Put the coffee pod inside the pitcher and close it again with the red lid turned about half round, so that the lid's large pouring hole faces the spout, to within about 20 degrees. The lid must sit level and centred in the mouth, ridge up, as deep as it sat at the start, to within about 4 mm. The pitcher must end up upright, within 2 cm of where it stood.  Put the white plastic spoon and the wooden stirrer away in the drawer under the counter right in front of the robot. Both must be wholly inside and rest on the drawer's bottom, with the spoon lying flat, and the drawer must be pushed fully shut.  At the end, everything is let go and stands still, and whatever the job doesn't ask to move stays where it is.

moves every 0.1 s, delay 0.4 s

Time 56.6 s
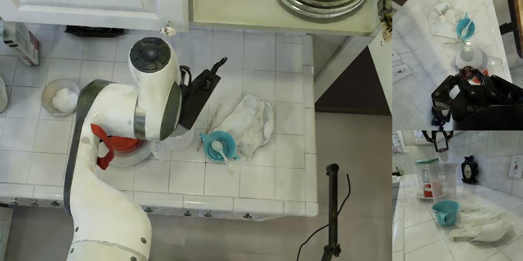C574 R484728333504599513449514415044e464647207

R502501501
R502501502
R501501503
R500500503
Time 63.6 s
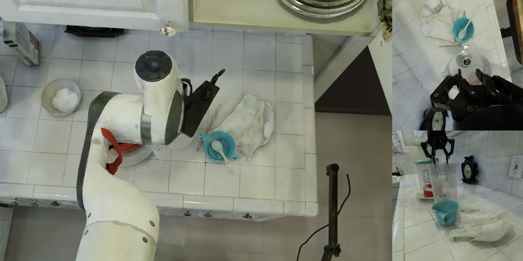C574 R486742330506600507450510414050e466647211

R455494503501501503500
R452501503500501504500
R452507503500502504500
R451512503500502505500
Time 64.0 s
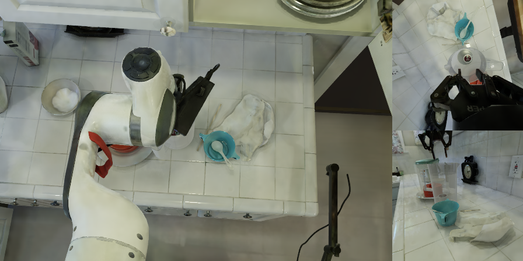C574 R480735331507599512450514414050e464647207

R462511504500502505500
R465519505499501505500
R466526505499501506500
R463533506498502506500
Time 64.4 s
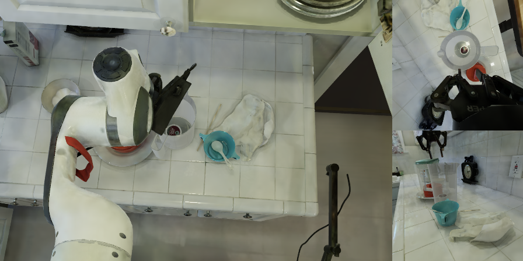C574 R467736331507599512450513415050e462647207

R470527506498501506500
R472530504497501506500
R475531503497501506500
R476533502497501506500
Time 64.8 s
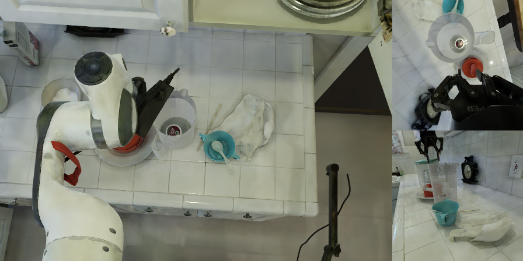C574 R458740331505599511449512415050e462647208

R477532502498501505500
R482524503498501504500
R485520503499501504500
R487516503499501504500
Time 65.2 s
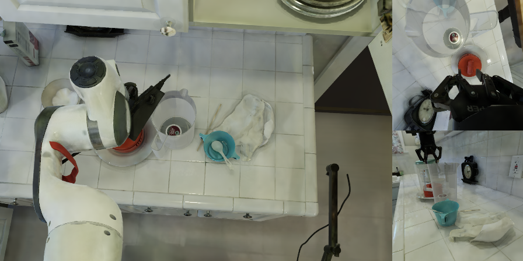C574 R451750330502600507448507415050e463648212

R489515503499501503500
R489514503499501503500
R489513503499501503500
R489512504
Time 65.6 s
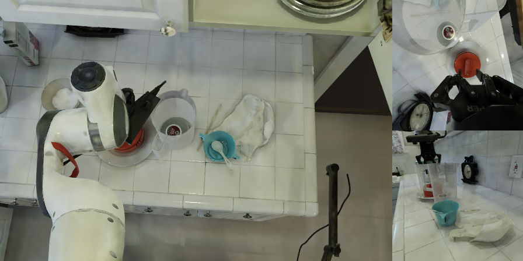C574 R447757329500600505447504415050e464649215

R490511504
R490511504
R492509504
R493507504
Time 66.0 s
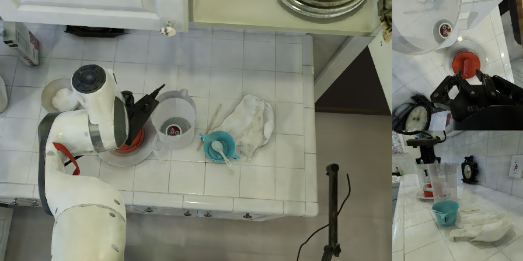C574 R446760328499600504447503416050e464649217

R494505505
R495503505
R495502505
R495502505
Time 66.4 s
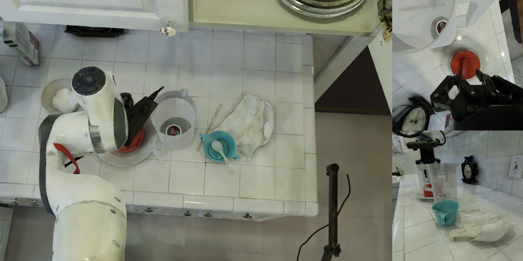C574 R444762328498600503446502416050e464649218

R496502505
R497502504
R499501503
R500499503
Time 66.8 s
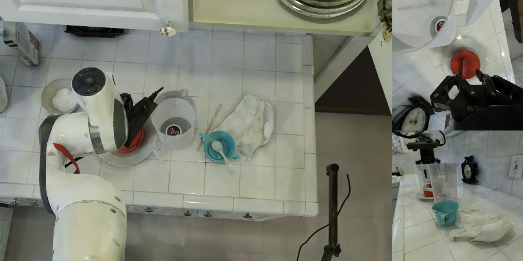C574 R444763328498600504446502416050e464649218

R500498503
R500498502
hold
hold
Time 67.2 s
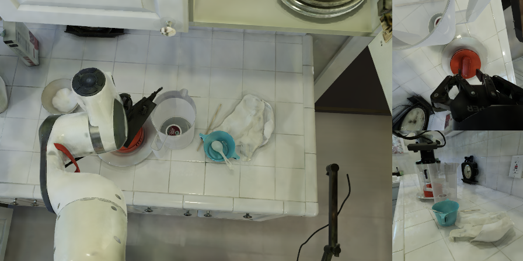C574 R443764329497600504446502416050e465650219

hold
hold
hold
hold
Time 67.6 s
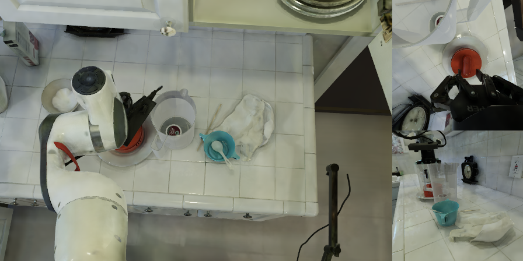C574 R443763329497600504446502416050e465650220

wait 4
R501505498
R501510498
R501515499
R501519499499500500500
R501519500
R501518501
R501513503
R501511503503501499500
R501511503503501499500
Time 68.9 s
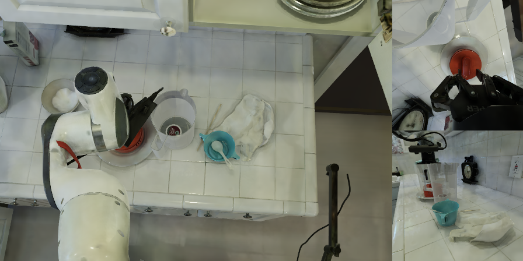C574 R443767328497600502446500416050e466650221

R501512502503501499500
R500513502
R500511501
R500508501
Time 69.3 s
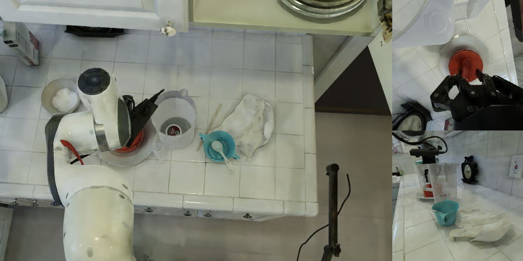C574 R443770329496600501446499416050e467651224

R500505501
R501504501503499499500
R501503501503499499500
R501503500
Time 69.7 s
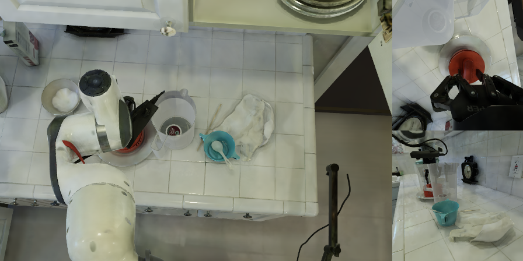C574 R443773329496600501445498417050e467652225

hold
hold
hold
R502498500
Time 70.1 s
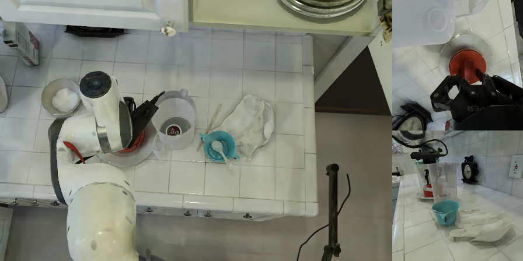C574 R443774329496600502445500416050e467652225

R502497499
R501497499
R501498499
R500498499
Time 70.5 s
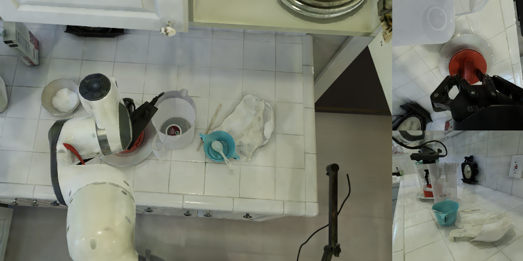C574 R443774329497600503446501416050e467652225

hold
hold
hold
hold
